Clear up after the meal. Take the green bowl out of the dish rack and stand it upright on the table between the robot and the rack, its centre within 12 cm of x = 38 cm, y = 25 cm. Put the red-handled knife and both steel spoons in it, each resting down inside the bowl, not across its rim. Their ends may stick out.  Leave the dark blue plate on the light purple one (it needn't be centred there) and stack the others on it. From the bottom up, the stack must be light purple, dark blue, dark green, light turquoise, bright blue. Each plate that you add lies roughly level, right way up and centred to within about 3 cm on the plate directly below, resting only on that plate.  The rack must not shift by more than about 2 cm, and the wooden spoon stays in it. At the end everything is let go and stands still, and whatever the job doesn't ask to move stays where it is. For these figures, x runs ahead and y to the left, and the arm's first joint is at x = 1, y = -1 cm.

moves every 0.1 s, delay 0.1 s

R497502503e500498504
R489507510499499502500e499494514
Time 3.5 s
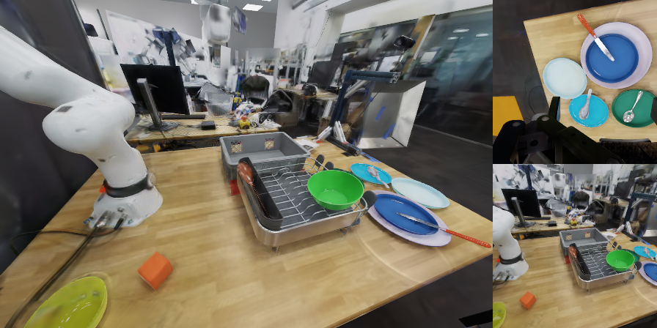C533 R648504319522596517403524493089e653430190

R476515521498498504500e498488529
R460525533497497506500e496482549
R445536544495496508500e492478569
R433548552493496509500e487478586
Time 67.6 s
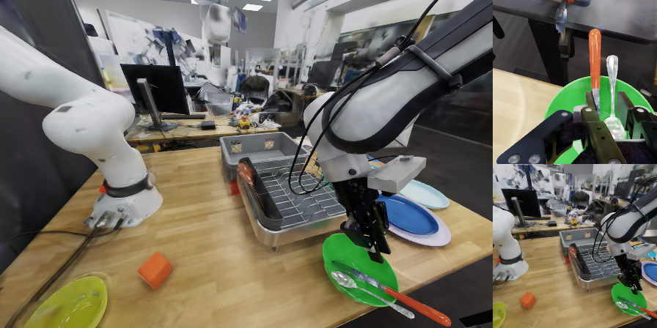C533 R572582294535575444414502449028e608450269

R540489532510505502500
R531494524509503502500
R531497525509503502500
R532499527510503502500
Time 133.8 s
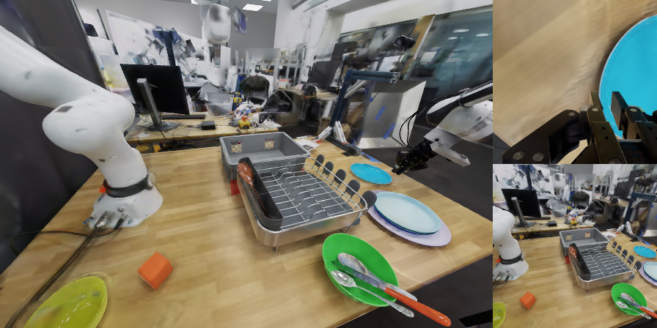C533 R682608402465593509411464528018e670485301

R497514507502495500500
R498511506502496500500
R498510506502497500500
R497510505
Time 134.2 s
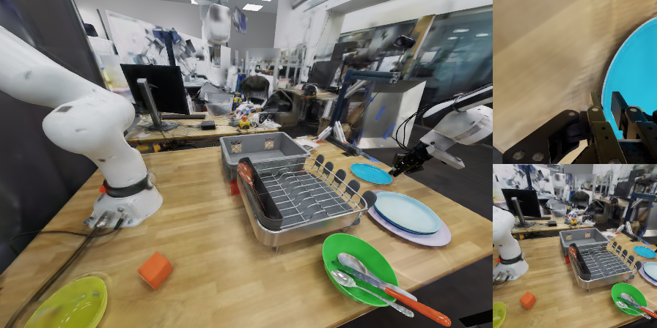C533 R681611403464593508411463526018e670489301

R497511505
R498509504
R499507504
R500505504
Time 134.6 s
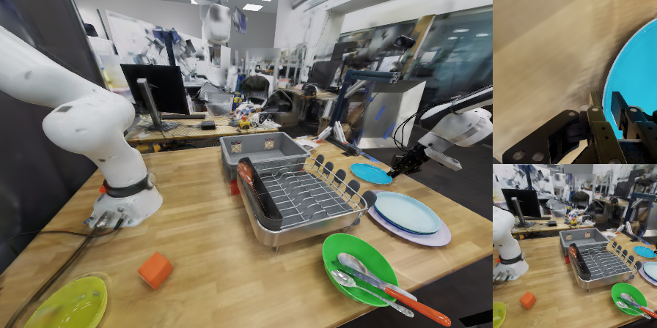C533 R680613403464593508411463526018e670491302

R500503505
R500503505
R500503504
R500503503
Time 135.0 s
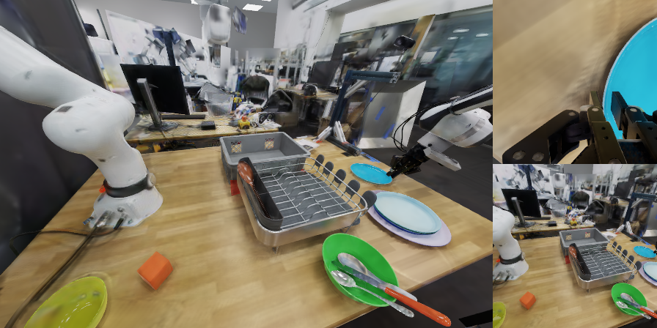C533 R680614404464593508410463524018e670491302

R500502502
hold
hold
hold
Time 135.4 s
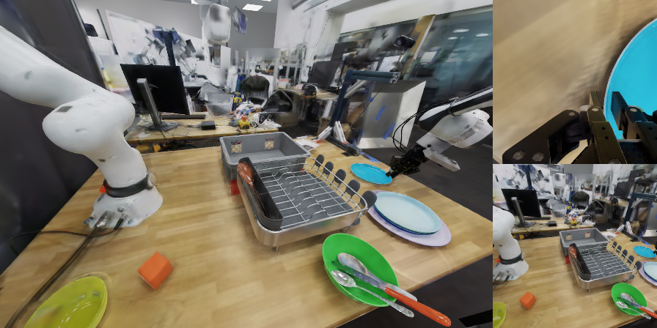C533 R680614404464593509410463523018e670492302

hold
R500500500500500500483
R500500500500500500483
R500500500500500500486
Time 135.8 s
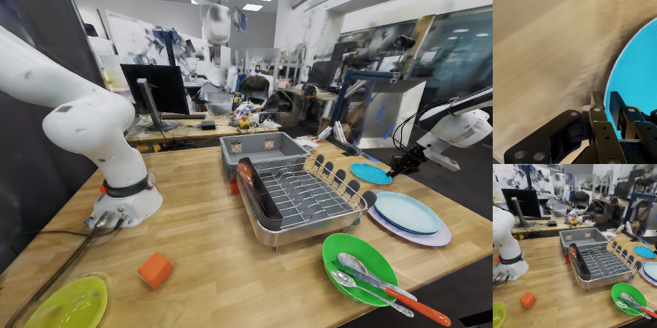C533 R680614404464593509410463523010e670492302

R500500500500500500495
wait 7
R501491500
R501482499
R503468499
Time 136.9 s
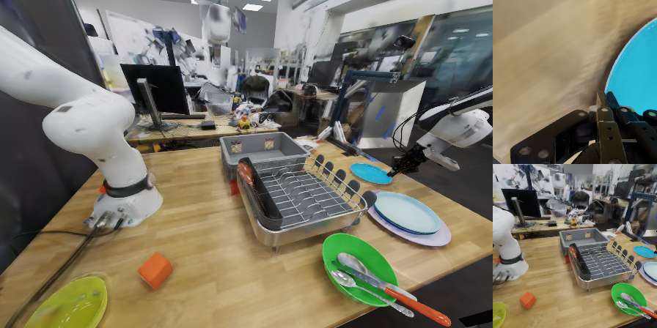C533 R680614405464593509410463523003e670492302

R506455497
R507452494
R506454488
R503467484496500501498
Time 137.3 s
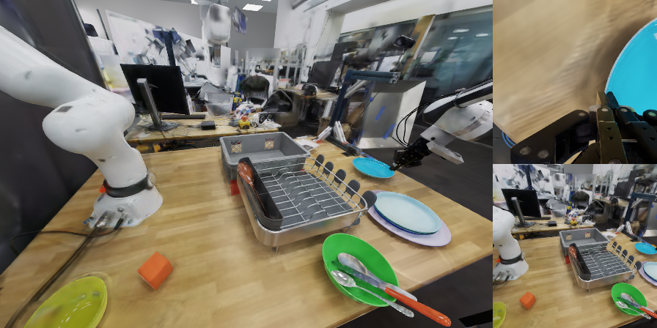C533 R682605408465593512410463522003e670488301

R501479483496500501498
R499488483495500501498
R498493483495500501498
R498493484496500501498
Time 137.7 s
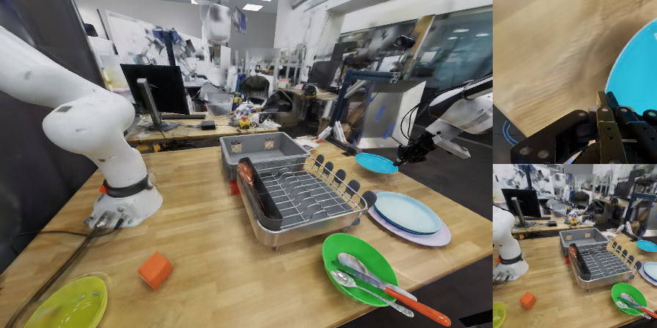C533 R683601408465593512410463522003e670484300

R499492485496500501498
R499491488497500501498
R500491492
R500494495
